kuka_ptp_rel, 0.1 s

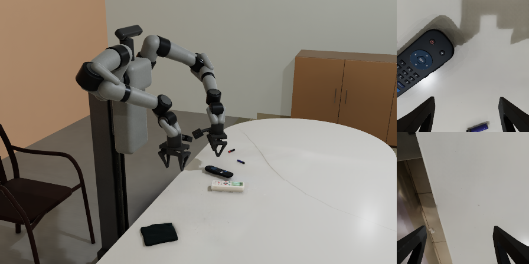R joints -60 79 -80 -134 5 51 -49, 301 -237 115, 0 0 -100, 99 -15 0, 64. L joints -58 40 -76 -108 -28 5 -74, 379 48 80, -3 2 -100, -55 83 3, 62. Camera 918 -1652 822, -32 88 -34, 94 34 0

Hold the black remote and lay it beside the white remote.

R: PTP_REL {A1 -0.30, A2 -0.11, A3 -0.28, A4 0.20, A5 0.12, A6 -0.08, A7 0.09}
R: GRIP(65.8)
L: PTP_REL {A1 0.11, A2 -1.67, A3 0.48, A4 2.15, A5 -0.96, A6 -4.21, A7 -0.08}
L: GRIP(62.5)
